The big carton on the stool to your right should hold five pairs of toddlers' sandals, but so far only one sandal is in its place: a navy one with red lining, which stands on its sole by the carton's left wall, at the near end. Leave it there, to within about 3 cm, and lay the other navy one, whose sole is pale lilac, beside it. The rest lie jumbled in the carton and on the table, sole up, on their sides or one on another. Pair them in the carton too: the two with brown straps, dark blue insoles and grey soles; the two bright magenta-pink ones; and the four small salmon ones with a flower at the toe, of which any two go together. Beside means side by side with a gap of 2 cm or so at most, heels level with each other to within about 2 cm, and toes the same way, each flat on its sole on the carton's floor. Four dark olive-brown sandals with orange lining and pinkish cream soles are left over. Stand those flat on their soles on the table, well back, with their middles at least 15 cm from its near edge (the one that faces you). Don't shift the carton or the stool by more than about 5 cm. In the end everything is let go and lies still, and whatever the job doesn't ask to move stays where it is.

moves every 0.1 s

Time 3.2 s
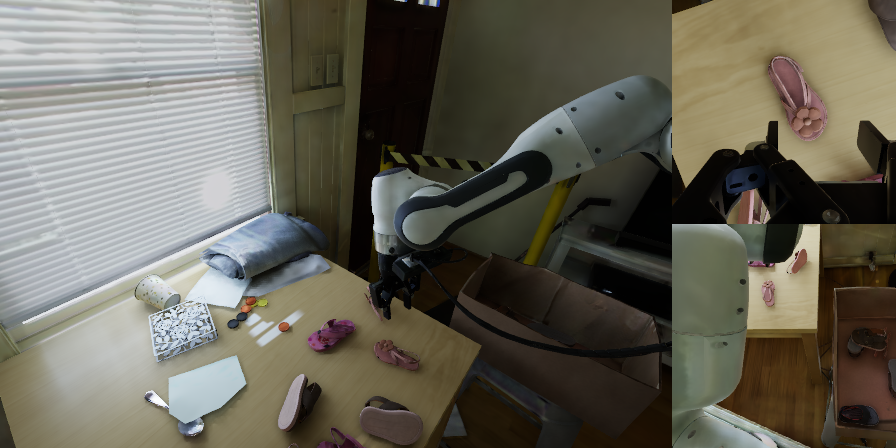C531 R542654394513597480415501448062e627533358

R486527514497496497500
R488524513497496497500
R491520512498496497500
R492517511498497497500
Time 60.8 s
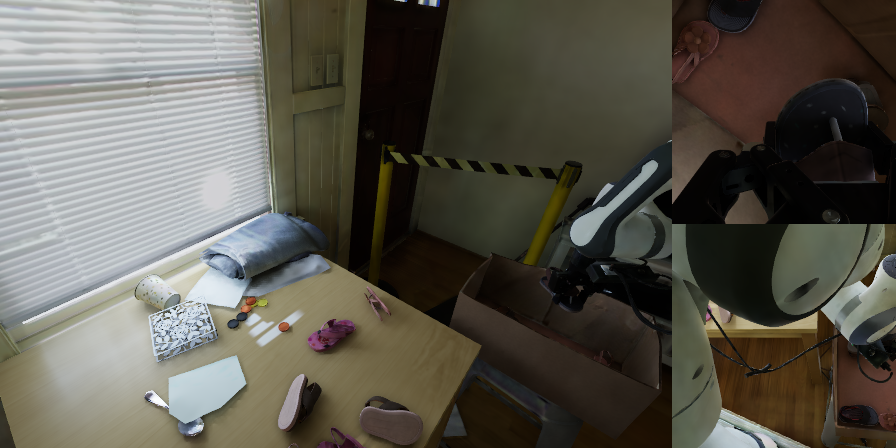C531 R665662414501600500400501503065e663504350

R532525514501527501490
R530532516500526501490
R523530517500520501490
R516537518501520501490
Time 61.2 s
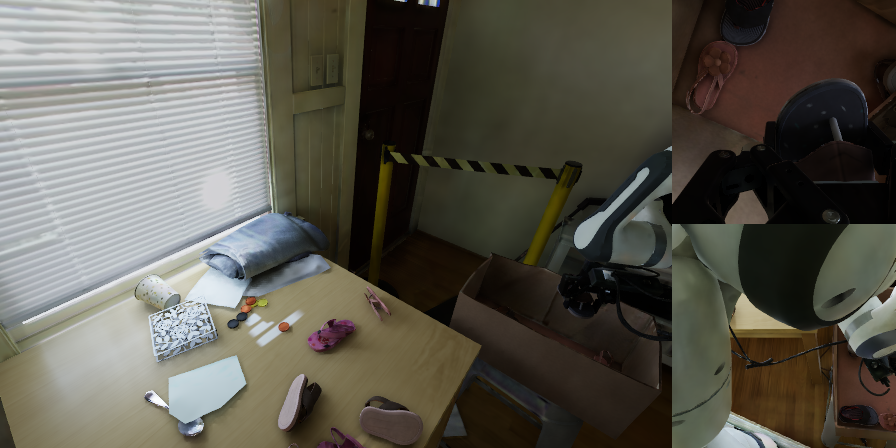C531 R676669415501600499404501527065e665508356

R511543518501521501490
R505540516501518502490
R501545515501518502490
R499549515501519502490
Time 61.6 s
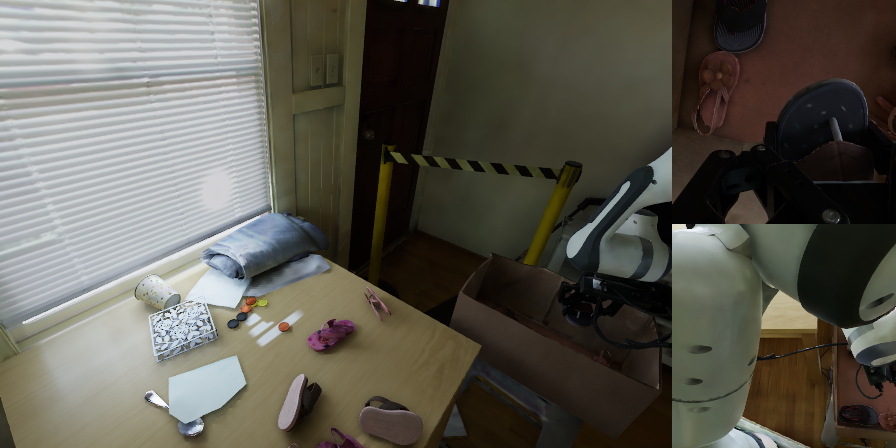C531 R679679416501600499410501544065e666516364

R497548514501518501490
R496549513501518501490
R496546513501517501490
R495542513501516502490
